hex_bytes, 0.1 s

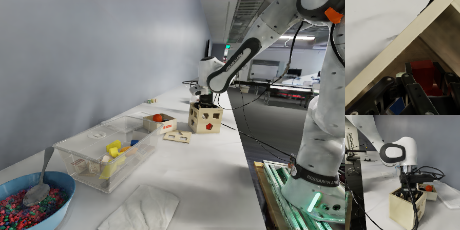R 216 292 939, 15 95 27, 87 0 -50, 34. Camera 354, 2 30 95, 100 -8 0

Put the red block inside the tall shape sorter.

8017F2804800800800F13
